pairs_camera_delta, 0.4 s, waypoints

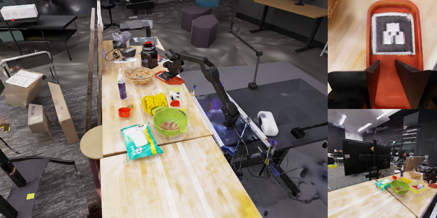R 43 -230 1559, -29 52 80, 71 -44 54, 30. Camera 831, 0 -77 -64

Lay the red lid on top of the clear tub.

position x=+4 y=-21 z=-14 rotation rx=+0.7 ry=-0.2 rz=+0.6
